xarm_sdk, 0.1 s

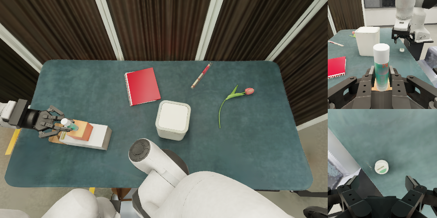R 173 -39 59, -14 -28 -95, 90 -44 -1, 85. L 335 370 196, -4 -94 -34, -100 4 0, 23. Camera 137 -22 863, 39 2 -92, 4 -100 0
right.set_servo_cartesian([173.0, -38.7, 59.3, -179.6, 18.1, 64.1])
right.set_gripper_position(845)
left.set_servo_cartesian([334.8, 369.7, 196.5, -179.9, -70.3, -92.6])
left.set_gripper_position(233)

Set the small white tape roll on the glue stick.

right.set_servo_cartesian([173.2, -37.5, 47.7, -179.6, 18.2, 64.1])
right.set_gripper_position(596)
left.set_servo_cartesian([334.8, 369.6, 196.5, -180.0, -70.3, -92.6])
left.set_gripper_position(3)
